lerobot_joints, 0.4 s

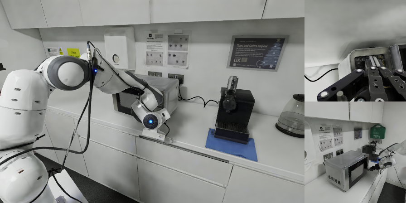R joints 8 24 -13 -116 114 142 -124, 717 21 40, 74 46 -50, -46 88 13, 0. Camera 38 -539 580, 67 61 -42, 67 -74 -1
{"j1.pos": 8.2, "j2.pos": 24.5, "j3.pos": -13.1, "j4.pos": -115.9, "j5.pos": 113.8, "j6.pos": 141.9, "j7.pos": -124.2, "grip.pos": 0}

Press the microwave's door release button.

{"j1.pos": 8.3, "j2.pos": 25.5, "j3.pos": -13.1, "j4.pos": -114.3, "j5.pos": 112.9, "j6.pos": 142.2, "j7.pos": -121.9, "grip.pos": 0}
